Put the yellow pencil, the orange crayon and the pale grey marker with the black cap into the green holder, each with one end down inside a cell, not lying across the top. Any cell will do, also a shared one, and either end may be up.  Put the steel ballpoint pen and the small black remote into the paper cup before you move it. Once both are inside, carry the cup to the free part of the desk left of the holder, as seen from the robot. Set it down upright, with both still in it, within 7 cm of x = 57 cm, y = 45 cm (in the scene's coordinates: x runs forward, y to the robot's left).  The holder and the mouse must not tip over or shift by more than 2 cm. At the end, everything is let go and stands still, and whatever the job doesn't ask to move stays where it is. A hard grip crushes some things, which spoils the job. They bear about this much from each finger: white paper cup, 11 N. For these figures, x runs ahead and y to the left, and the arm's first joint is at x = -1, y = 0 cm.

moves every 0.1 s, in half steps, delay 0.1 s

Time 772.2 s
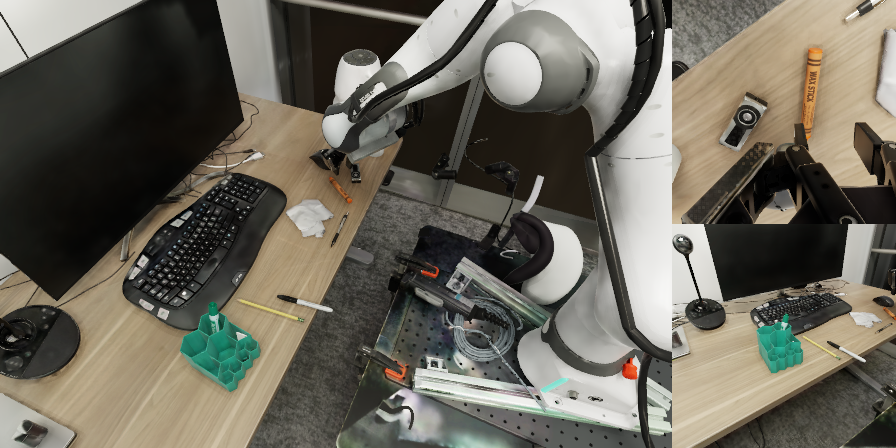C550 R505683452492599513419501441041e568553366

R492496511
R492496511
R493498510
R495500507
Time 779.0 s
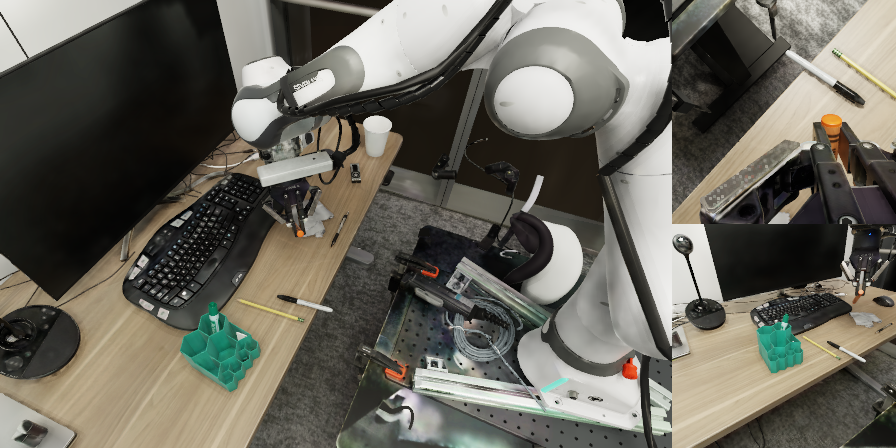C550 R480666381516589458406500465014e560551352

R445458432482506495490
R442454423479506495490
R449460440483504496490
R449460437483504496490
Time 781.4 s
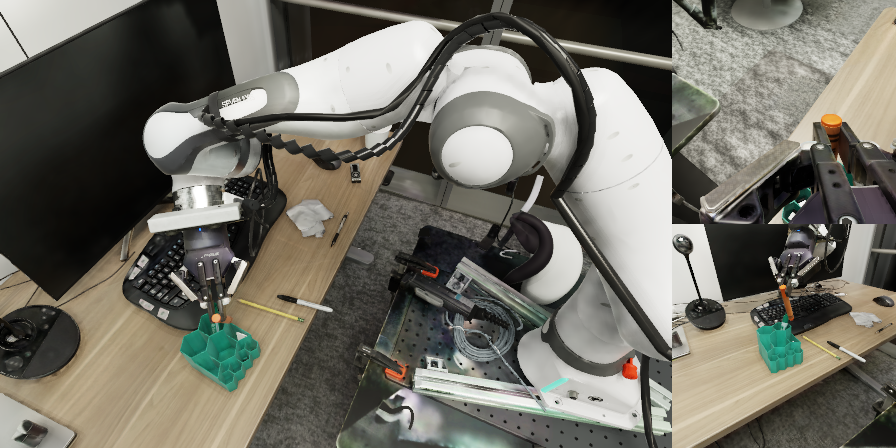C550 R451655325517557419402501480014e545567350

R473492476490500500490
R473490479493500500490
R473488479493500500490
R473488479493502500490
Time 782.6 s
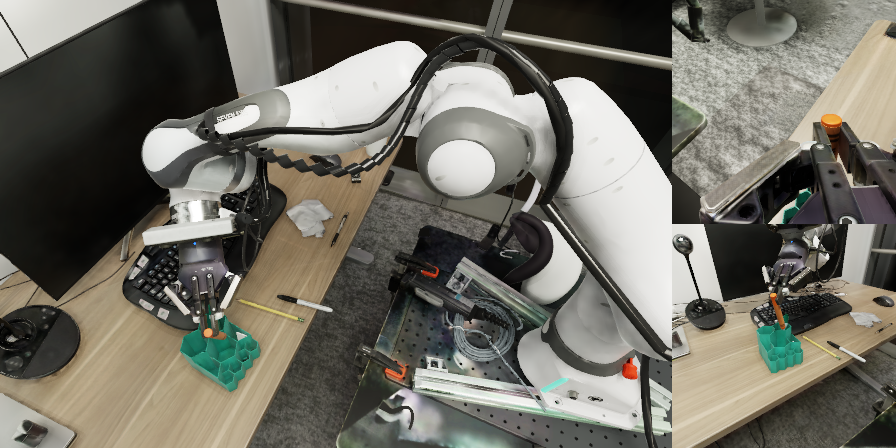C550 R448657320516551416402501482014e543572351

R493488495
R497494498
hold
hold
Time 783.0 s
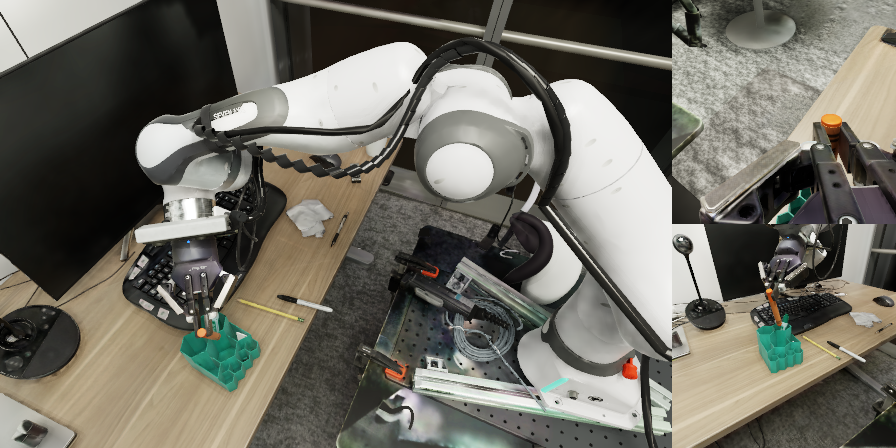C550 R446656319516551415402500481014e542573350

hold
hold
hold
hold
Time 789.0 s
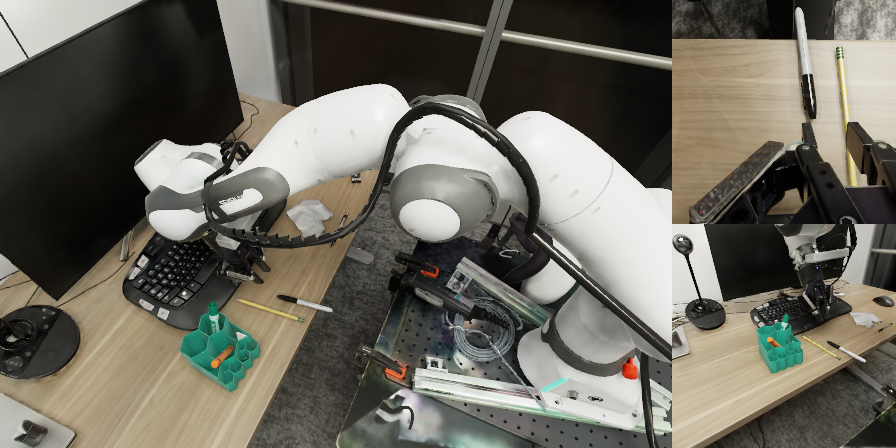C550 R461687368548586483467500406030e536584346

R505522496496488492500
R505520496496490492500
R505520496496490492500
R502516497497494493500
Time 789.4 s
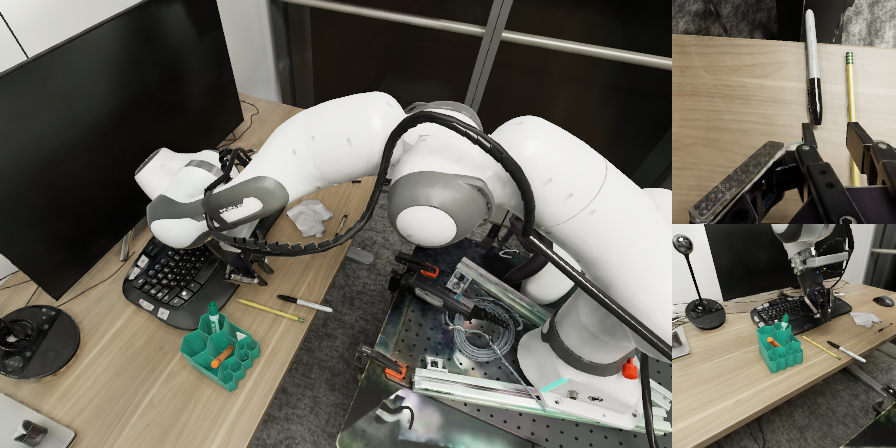C550 R463690368551585485472500404030e535586346

R499510497497496493500
R498506496
R495504497
R495504497
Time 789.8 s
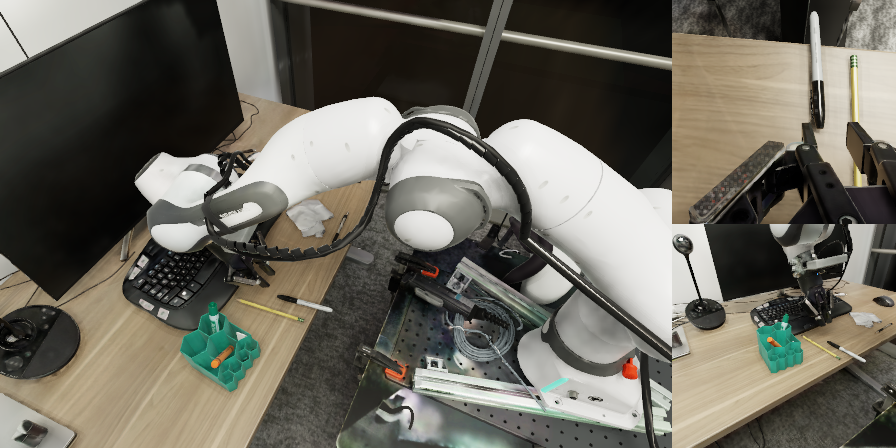C550 R463690368552584486474500404030e535588346

R495506497
R494506498
R493502500
R492498502
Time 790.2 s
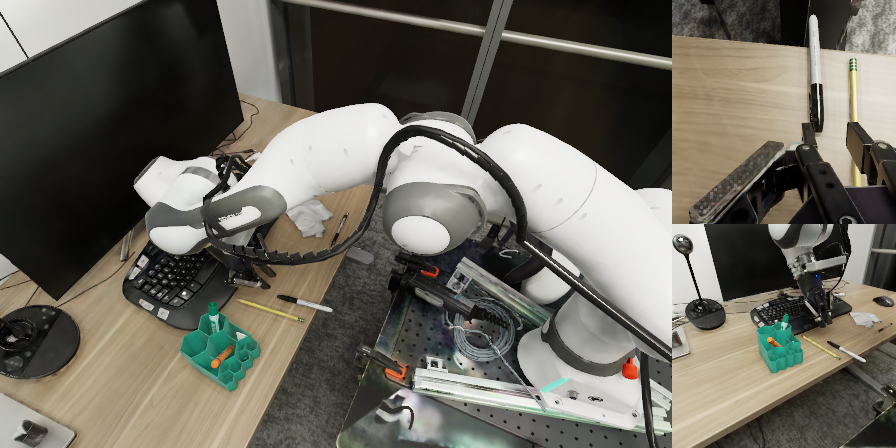C550 R464692367554583486474500403030e534590346

R493494503
R496492502
R499496502
hold
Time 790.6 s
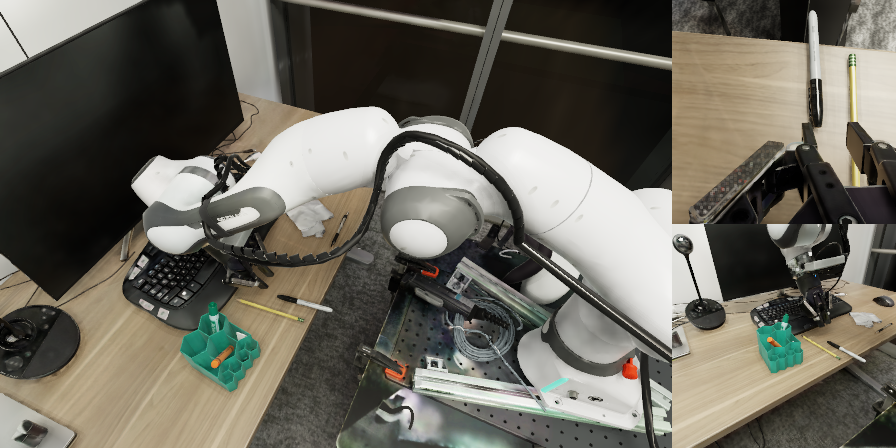C550 R463691367554583486474500403030e534592346

hold
hold
hold
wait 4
R525514493500500500510
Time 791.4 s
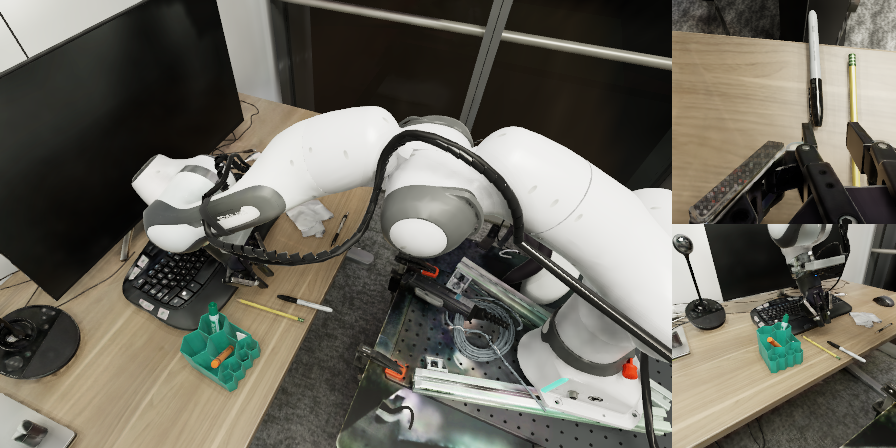C550 R463691367554583485474500403030e534592346

R545528488502502501510
R563542483501504503507
R574544481
R565540484
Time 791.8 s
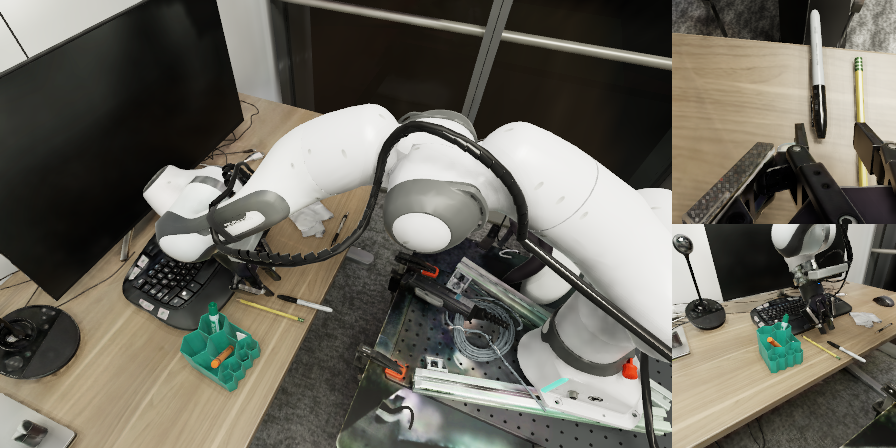C550 R467698366554583485474500403041e535589346

R551536487
R533528491
R519524494502504504500
R509512497502504504500
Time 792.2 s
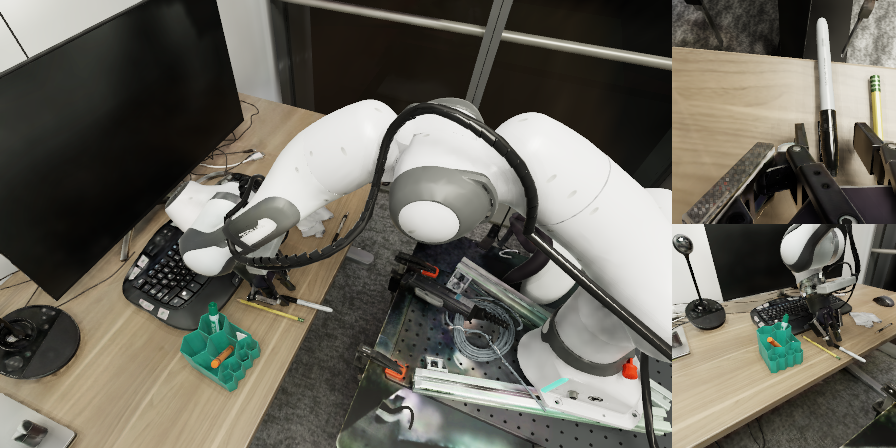C550 R475706364555582485474499403041e536585346

R507504497502506504500
R504498498502506504500
R504498498502506504500
R504498498502506504500
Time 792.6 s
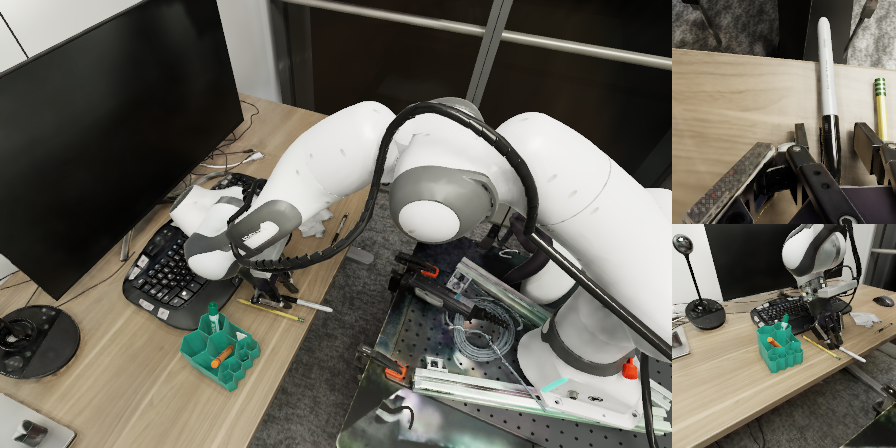C550 R476707364555582485474499403041e536584346

R504498498502506504500
R503498499502506504460
R503498499502506504460
R503498499502506504463
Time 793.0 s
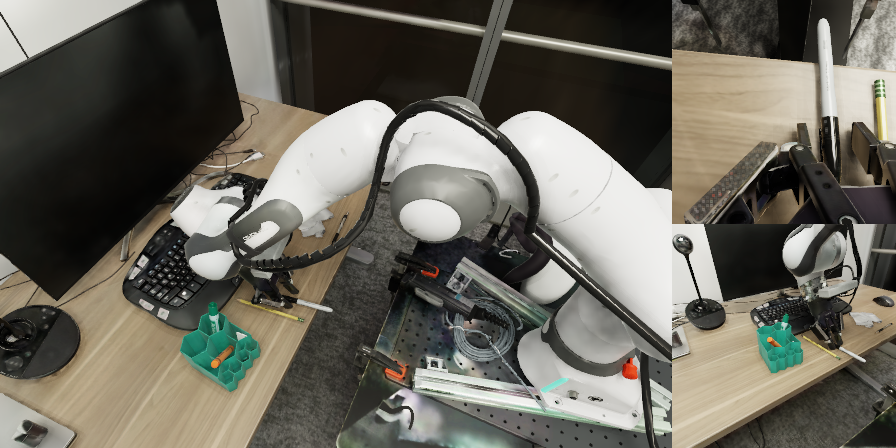C550 R476707364554582485474499403028e536584346

R502500501502506504472
R502500501503504502482
R502500501502504501488
R502500501502504501488
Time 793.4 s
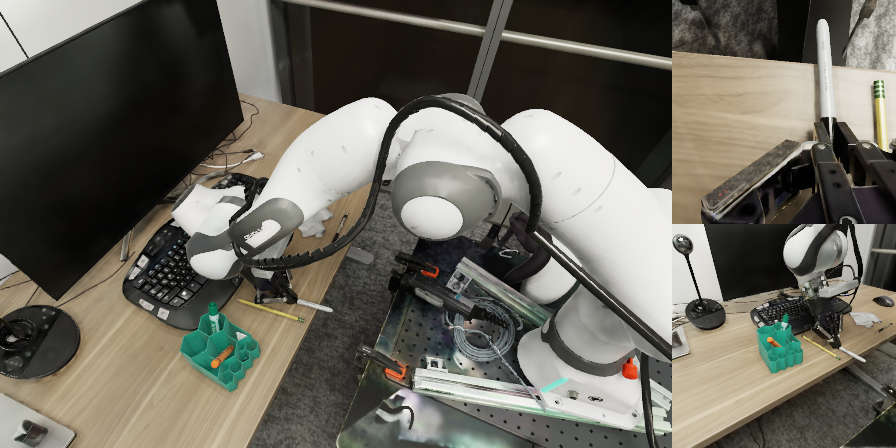C550 R476707364554583485473500404013e536583346

R500502500502502501488
hold
hold
hold
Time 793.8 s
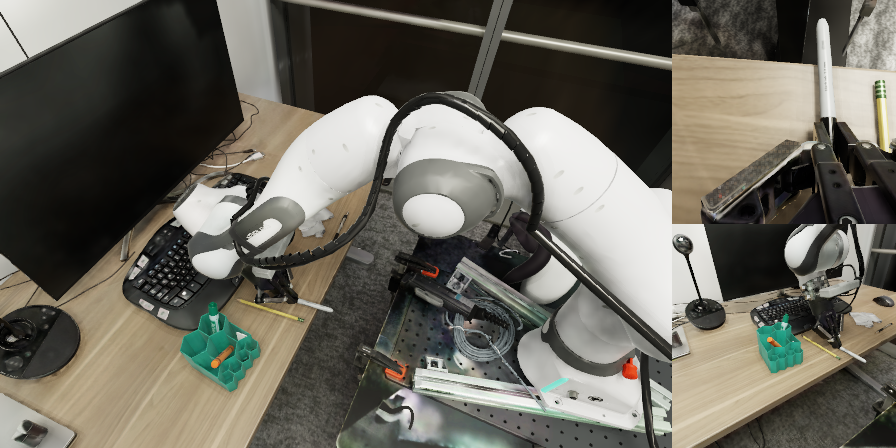C550 R476707364553583485472500404013e537582346

hold
R495476497499496504490
R493454495502492508490
R486426488504480519490
R481404482505470528490
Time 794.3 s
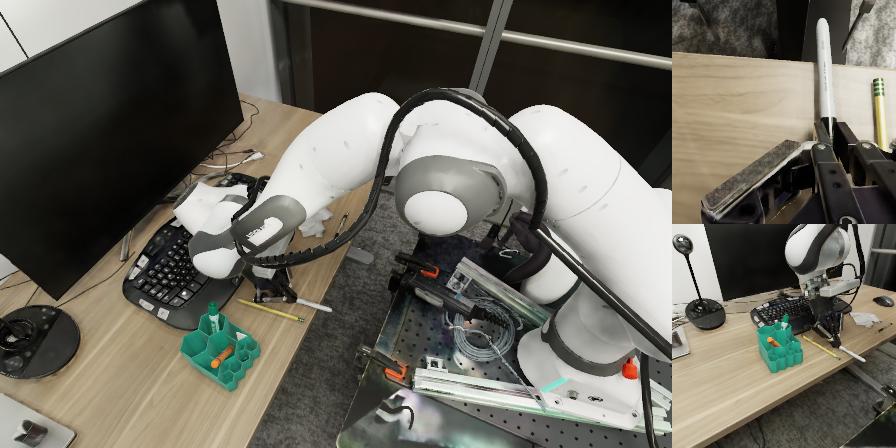C550 R475704364550586486473500404013e539577345

R479390474506460533490
R480388469507456536490
R481392465504454537490
R481400465504454537490
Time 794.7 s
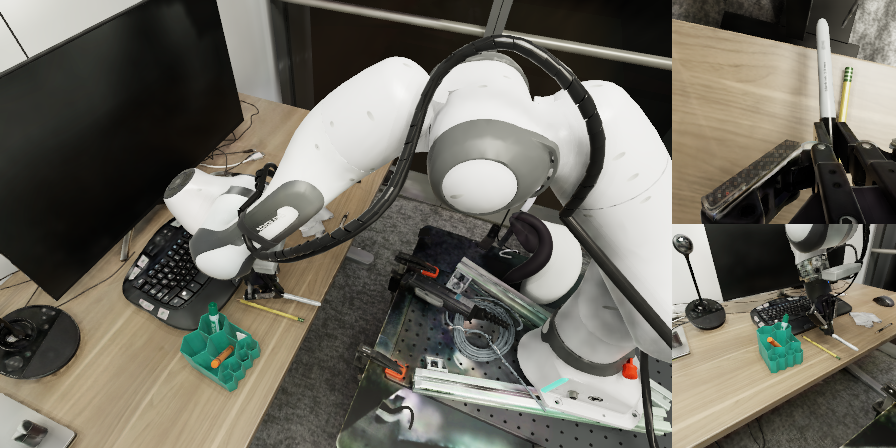C550 R468691359534594496489499401013e545563341

R478408465501454537490
R474412465499454536490
R469416464499454536490
R463418462497454537490
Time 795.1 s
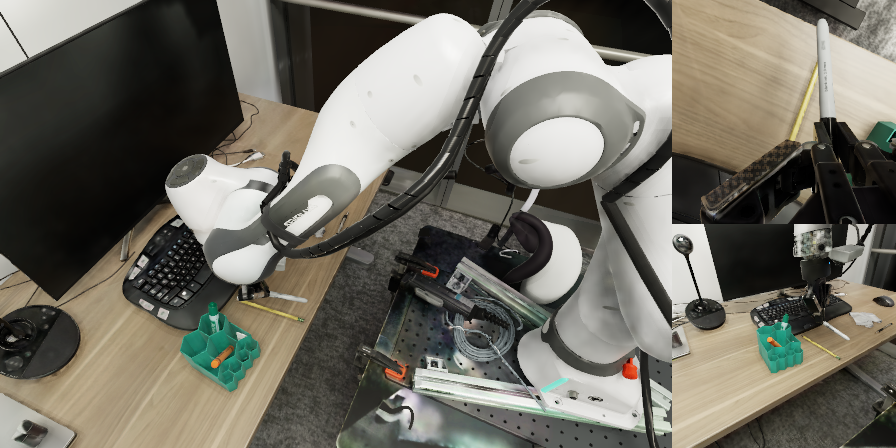C550 R462679352514599500509499400013e554551337

R459420461495454535490
R456422462492454536490
R453422460489454536490
R452424457487456537490
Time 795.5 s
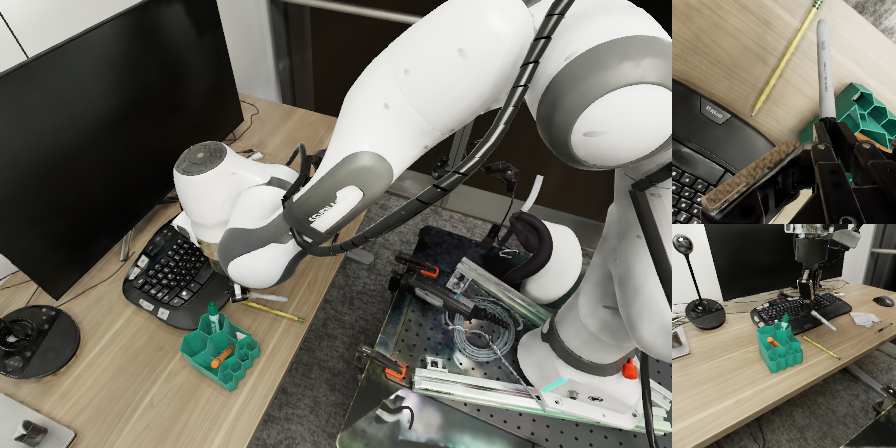C550 R455670346497600499527500404013e560545336

R449426455485456536490
R447426453483456535490
R443428453483456535490
R439430451480456535490
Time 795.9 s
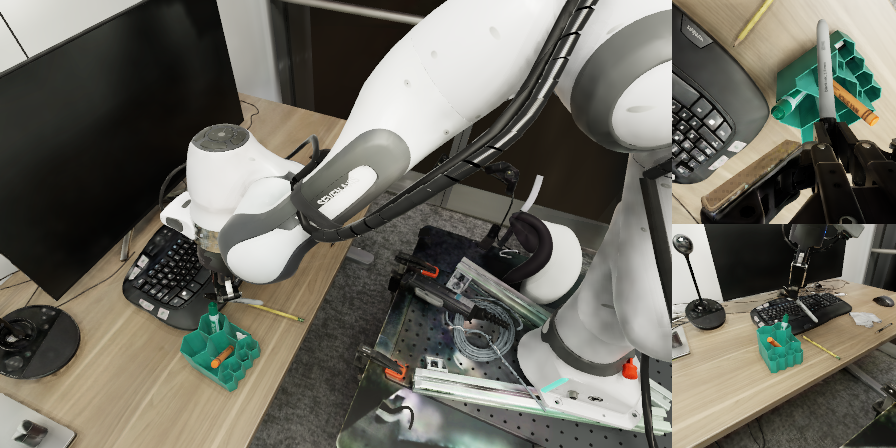C550 R448660339480597489545499411013e565542337

R436434448479454534490
R433436449479456534490
R445450464485466526490
R439462465484468523490
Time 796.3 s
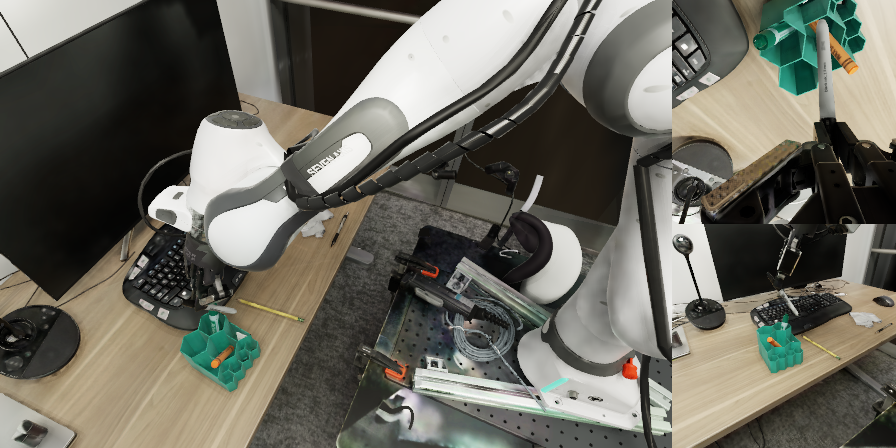C550 R441651330468591473562499422013e567541340

R435472464482470522490
R430478461481470521490
R437484471483476517490
R446496480484478516490
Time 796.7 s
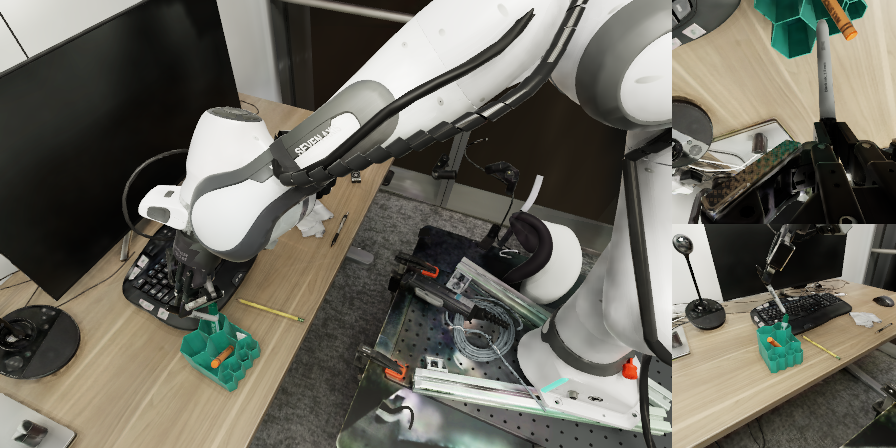C550 R436649325464586464570500429013e566543343

R454504485485480514490
R458506488485480514490
R458504490485482514490
R460502491486484512490
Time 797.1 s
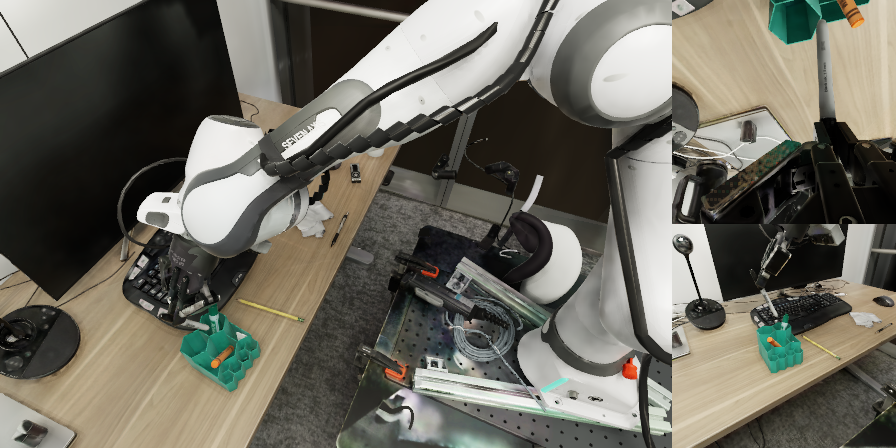C550 R434652323464583458575499434013e563546347

R460500491486484512490
R460498491488484514490
R462496491488486514490
R465492495489488512490
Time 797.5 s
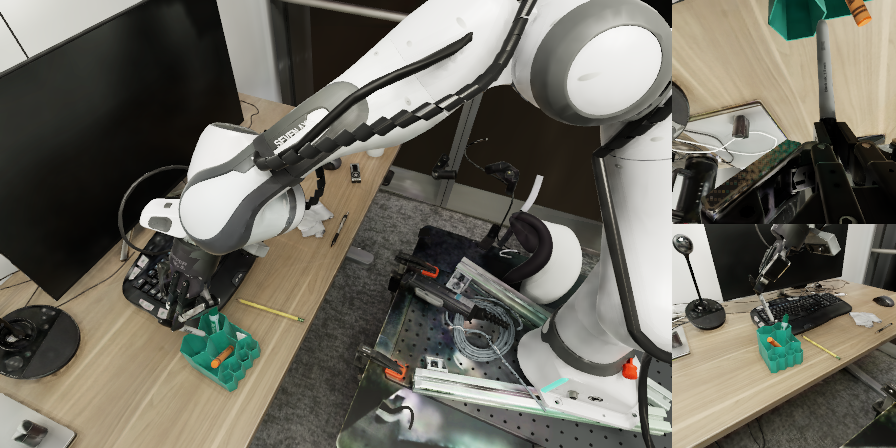C550 R433654322463581454577499437013e561549349

R468486497492492509490
R468482500493492510490
R470480498494494508490
R470480498494494508490
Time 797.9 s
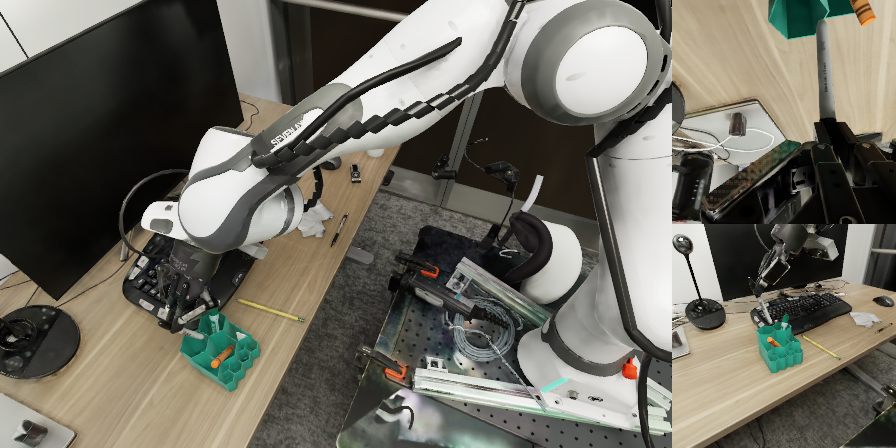C550 R432655322463580452579499438013e560550351

R471480499494494508490
R476484500495494507490
R484490501495494504490
R493496500
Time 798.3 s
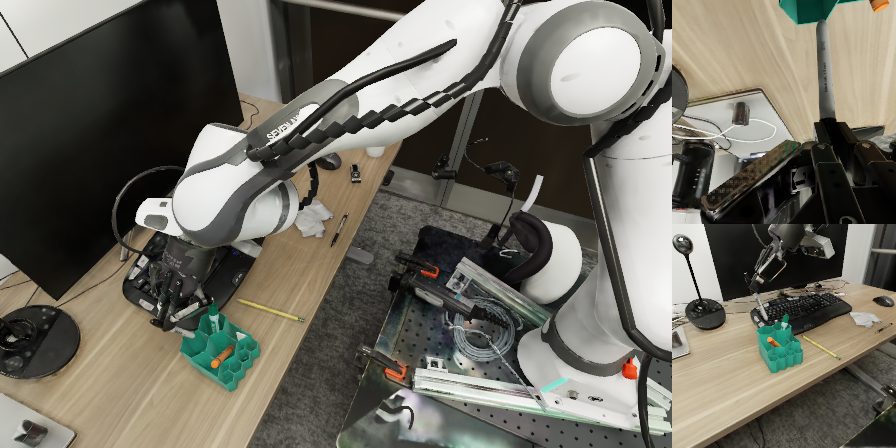C550 R429653322461578450580501439013e560551352

hold
hold
R502500497
R504500498
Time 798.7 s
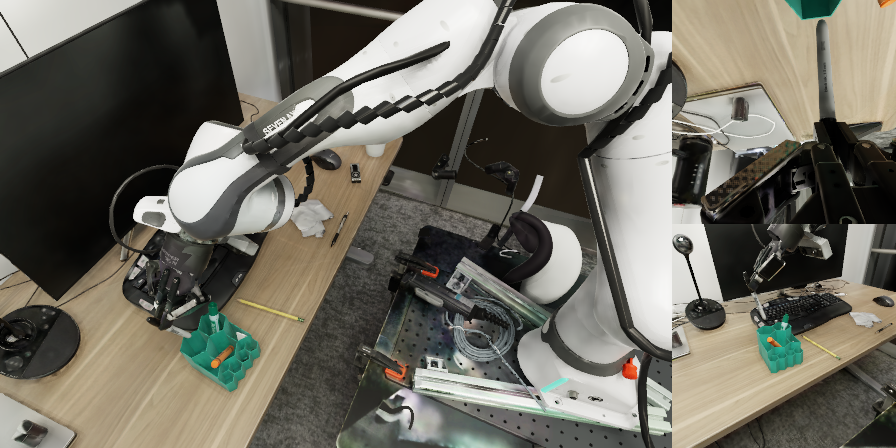C550 R428653322462577448581500441013e559553353

R504500498
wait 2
R504500501
R504500501
R504500501
R498520499
R493540500
R493564500
R492580504
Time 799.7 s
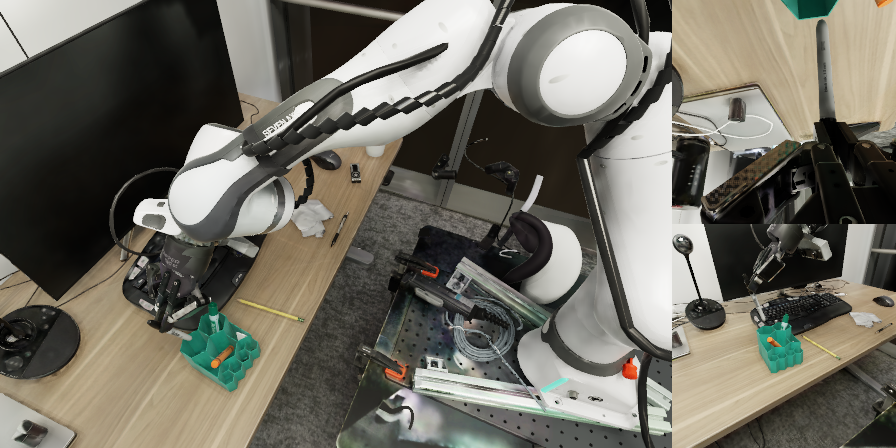C550 R429656321463577447581498441013e558554354

R492590509
R492590511
R493588514
R493586514
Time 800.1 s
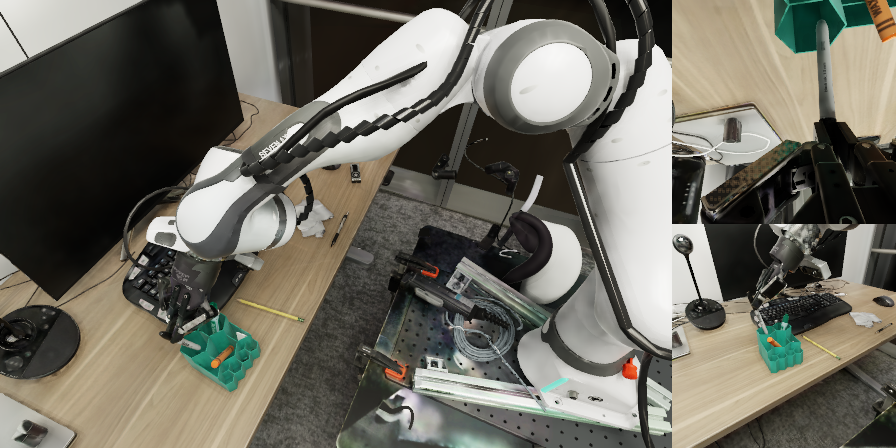C550 R430668322464576447581497441013e554559356

R493578514505502503490
R491570513505502503490
R488548511505502503490
R486528510
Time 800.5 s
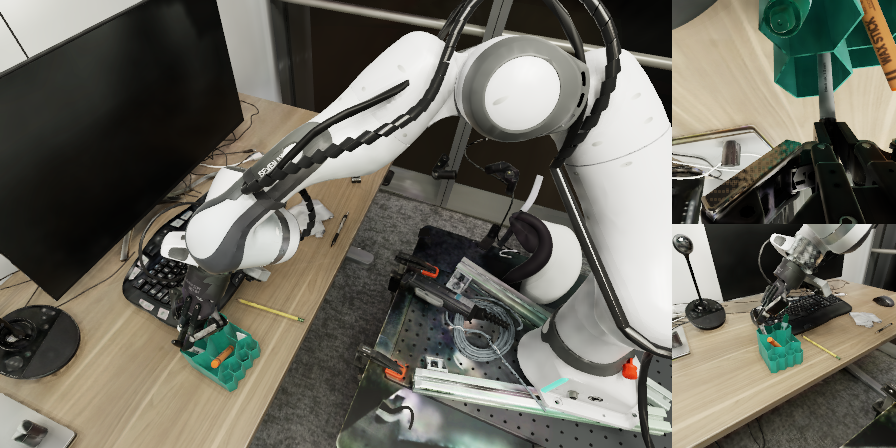C550 R431678323464577447581497441013e552564358

R487514508505502503490
R492506509505502503490
R492506509505500503517
R493506507505500503517
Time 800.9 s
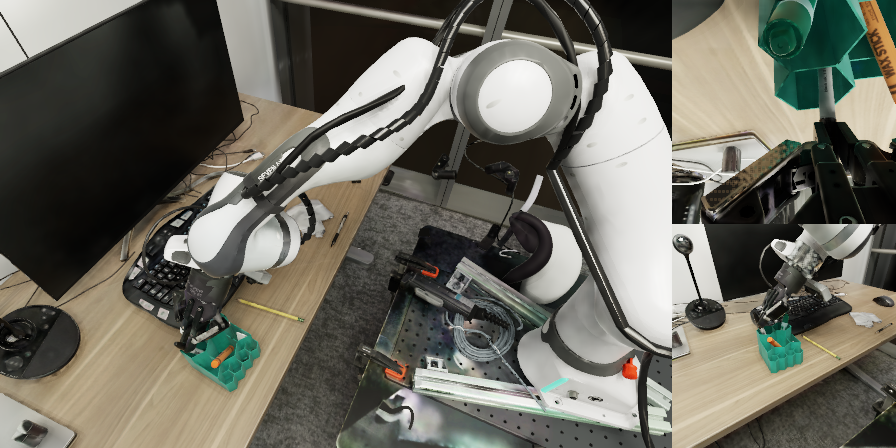C550 R431679323463577447580497441013e551565359

R493506507505500503516
R493506507505502503508
R493506507
R493506507
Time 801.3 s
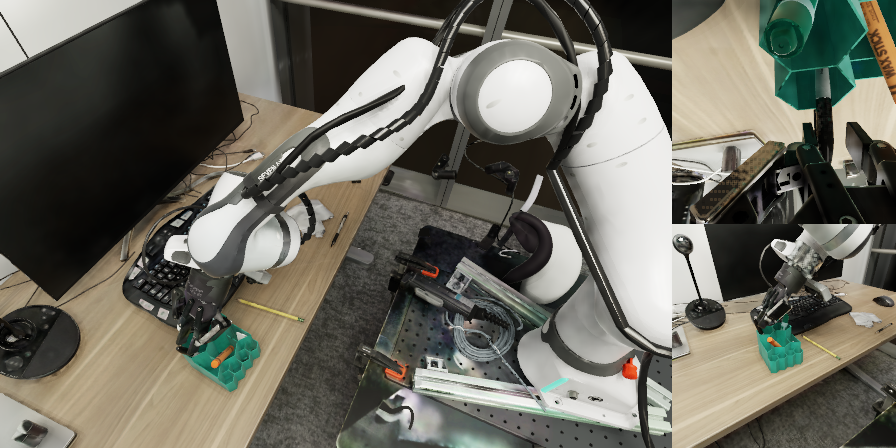C550 R431679323463577448580498440029e551565359

R495506504
R496506502
R498506499
R500506500
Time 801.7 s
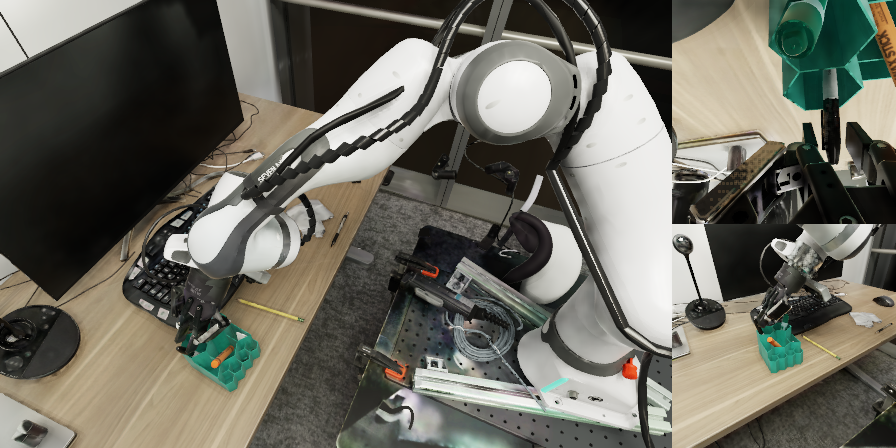C550 R430679324462577449580500440029e551565359

hold
R506476509501502498500
R513448516502506497500
R521430526508520491500
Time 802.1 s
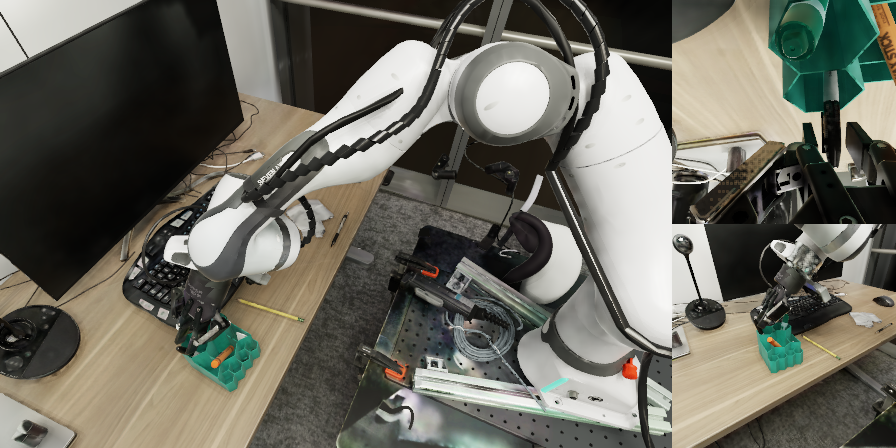C550 R430679324461577449580501440029e552564358

R532420534513534485500
R547426538516544480500
R559434538520548478500
R568446542520550475505
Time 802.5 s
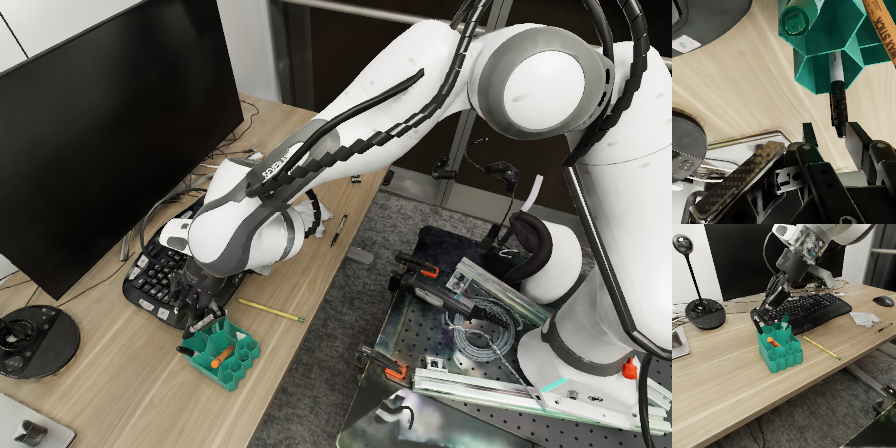C550 R430671328458581459571500429029e555557353

R572456547518552474505
R574468554517552473500
R576478555514554473500
R574488554511554474500
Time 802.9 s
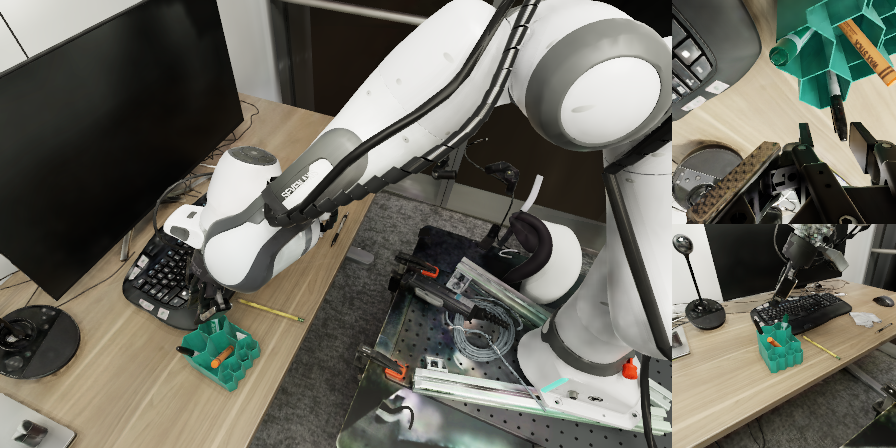C550 R437666335461589476553500415034e559548342

R574496551509554472500
R573502549507554473500
R575506547505554472500
R574508544502554470500
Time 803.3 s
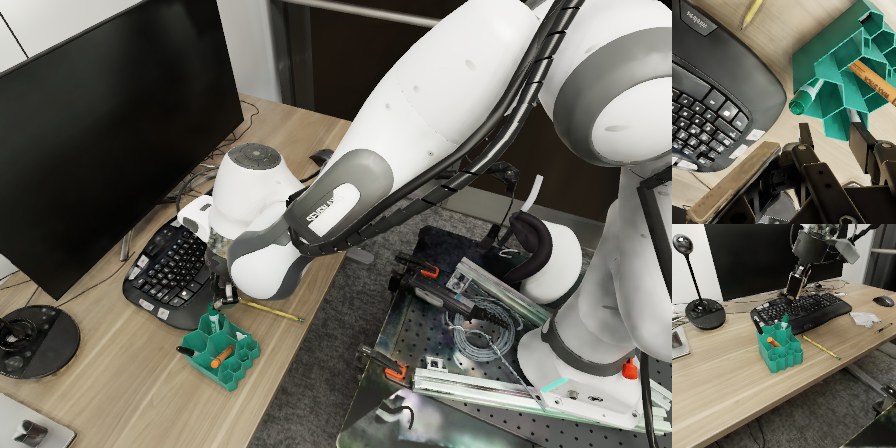C550 R445667343467594491530502405034e562544335

R574508544502554470500
R574510541499554470500
R572512540499554470500
R555506526497540476500
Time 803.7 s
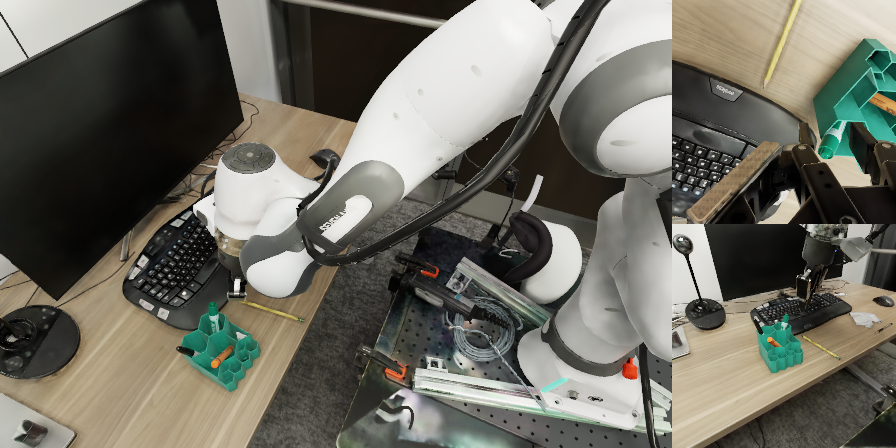C550 R454671351481598500503501400034e563543332

R550508523498536479500
R543510518496534481500
R542510517496534481500
R531508512497528483500
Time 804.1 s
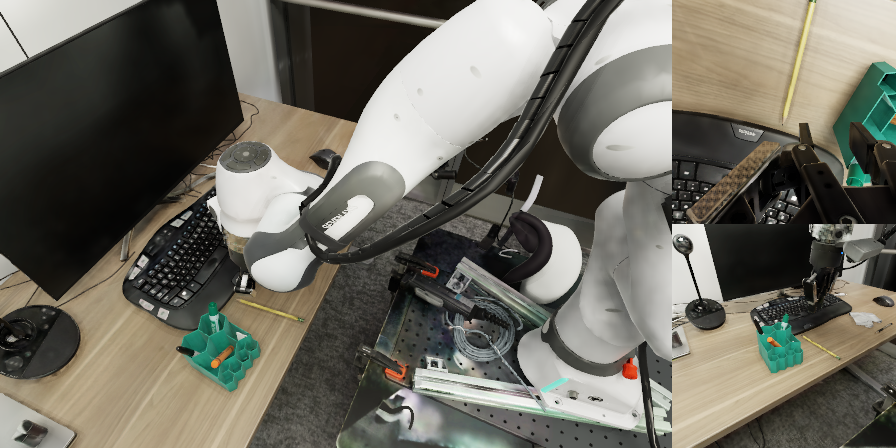C550 R459673354488599501490500400034e563543331

R525510510497524486500
R520512506497522486500
R517516504497522486500
R517518504497522486500
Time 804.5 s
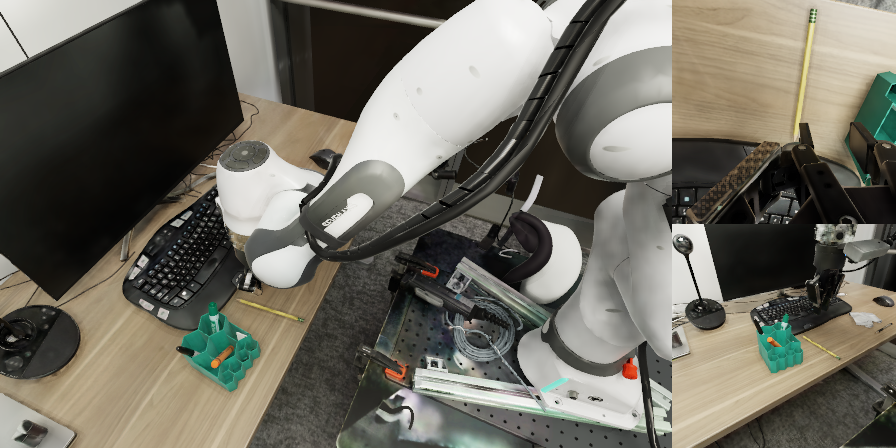C550 R463675355493600501481500402034e562543331

R514518505497522486500
R514518505497522486500
R511514505496518488500
R508508503497514491500
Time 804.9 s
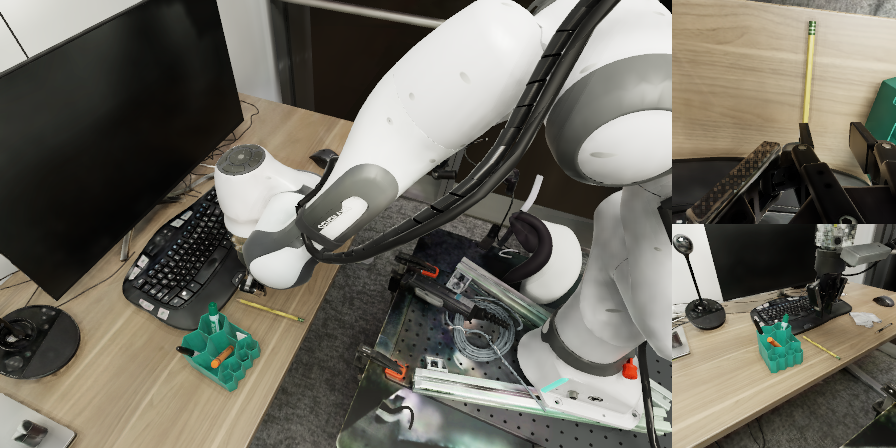C550 R465678356497600501473500404034e561544331

R504504501498510492500
R504500498497510493500
R504498498497508493500
R506498499497508493500
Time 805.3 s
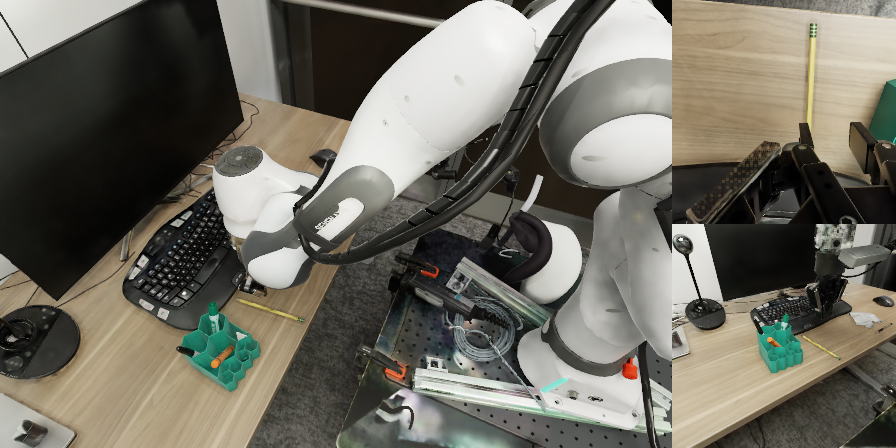C550 R465678356498600501472500404034e560545331

R503500499498506496500
hold
hold
hold
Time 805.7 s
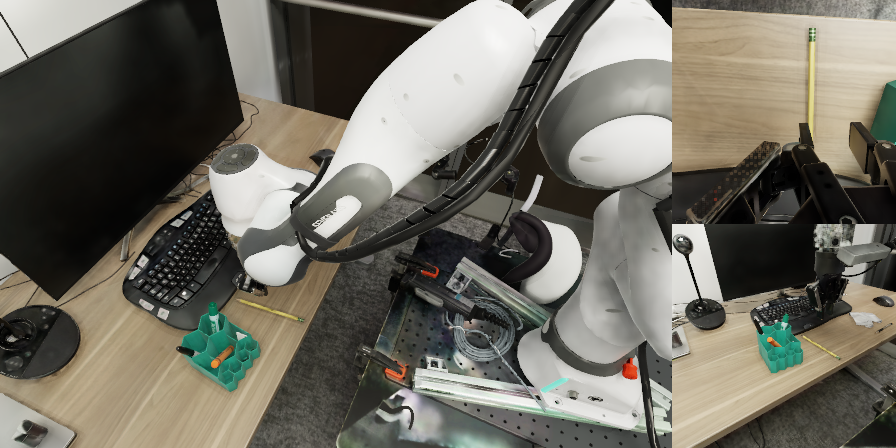C550 R465678356500600500469500405034e560545331

hold
hold
hold
hold
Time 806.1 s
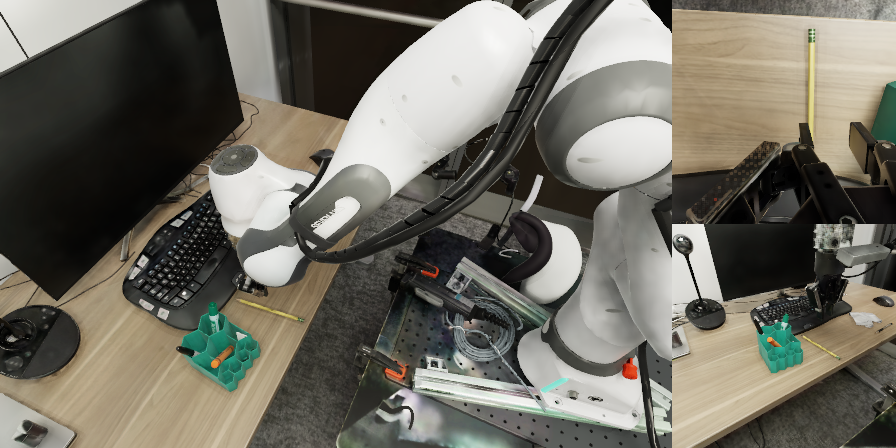C550 R465678356501600500469500405034e560545331

hold
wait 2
R512526496
R522552493
R533578491
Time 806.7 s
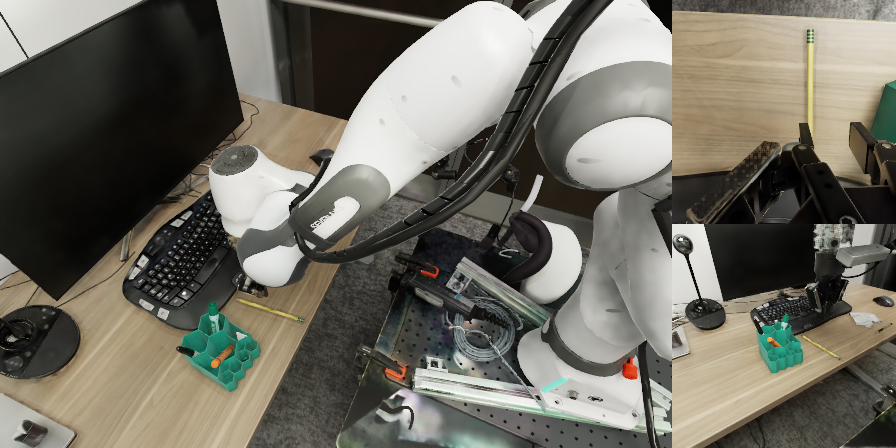C550 R466680356501600499468500405034e559546331

R536596491
R528576491
R527576489
R525576488
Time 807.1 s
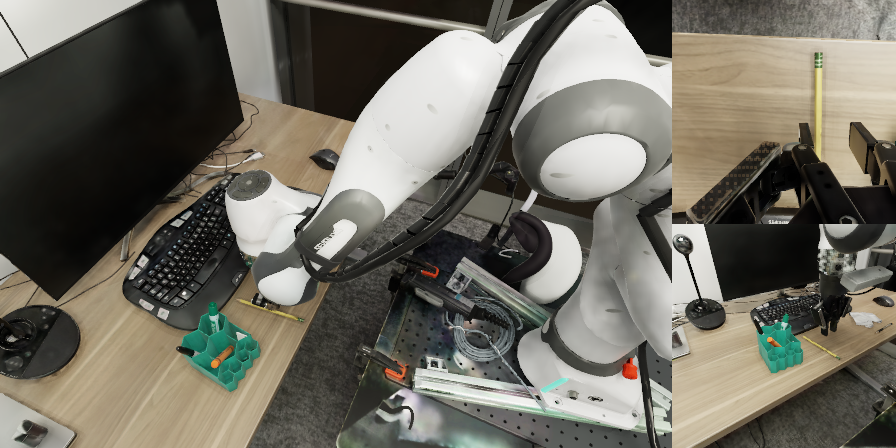C550 R471693355502600500467501406034e555549331

R518556491499496504500
R515556493499494504500
R511556495499494504500
R505550496499496504500
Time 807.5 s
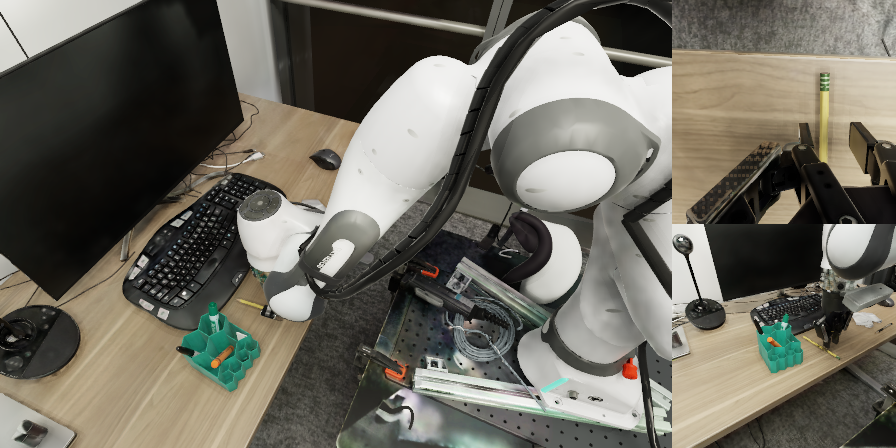C550 R474701354503600501468501405034e551553331

R503546495498496503500
R502534497498496503500
R499524497497496505500
R498516499498496506500
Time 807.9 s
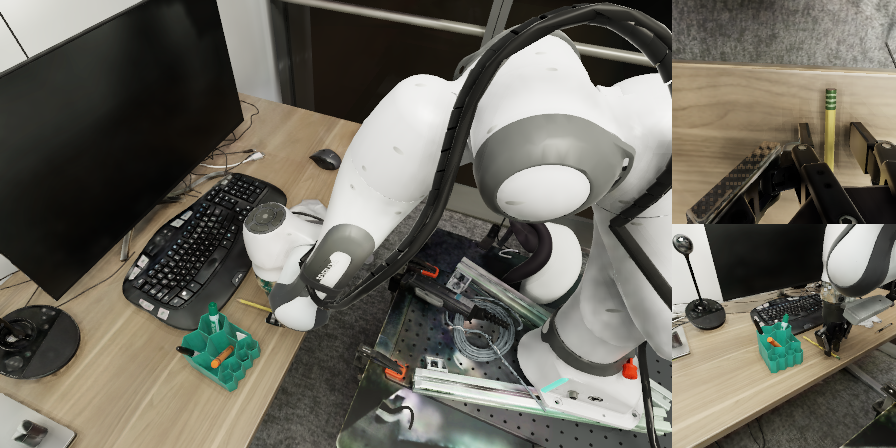C550 R475707354503600501468502405034e549555331

R499512497498496506500
R499512497498496506500
R501516496497496505500
R502518497498496503500
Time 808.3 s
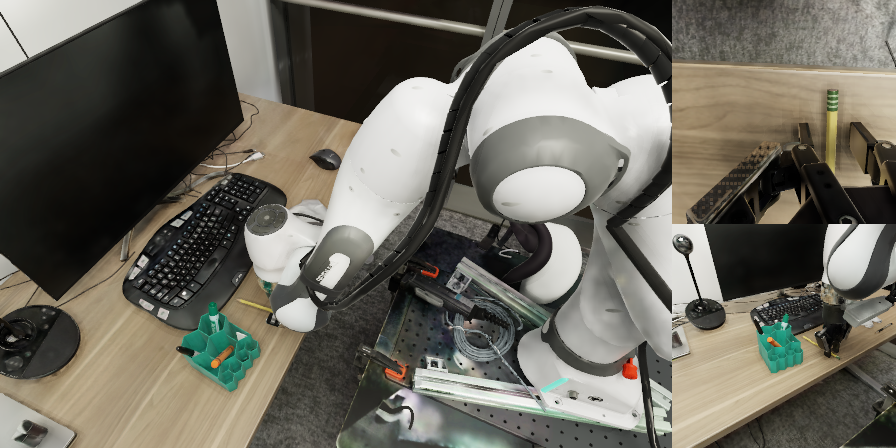C550 R475707354503600501468501405034e548556332

R502522497
R502524497
R502526497
R502526497498496503466
R502526497498496503466
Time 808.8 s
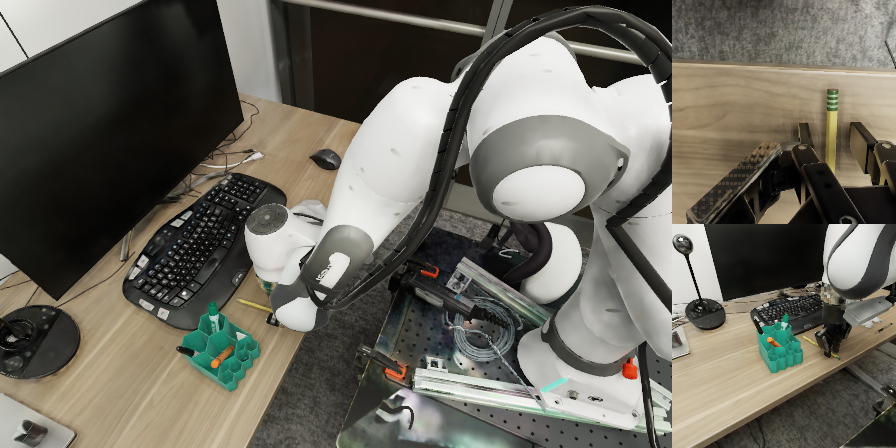C550 R475707354502600500468501405031e548556332

R504526498498496503469
R505526506501498503479
R509526511501498503488
R509526511501498503494
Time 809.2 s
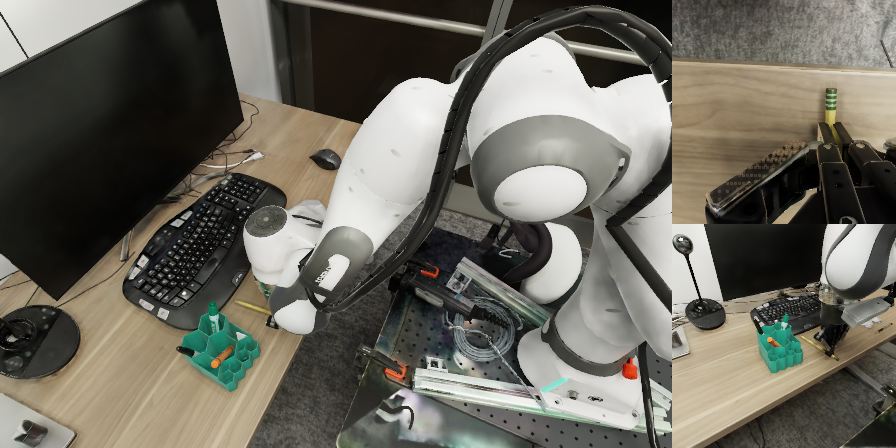C550 R474707352502600500468500405006e548556332

R510526510501498503494
R510526507499498502494
R500500500500500500494
hold
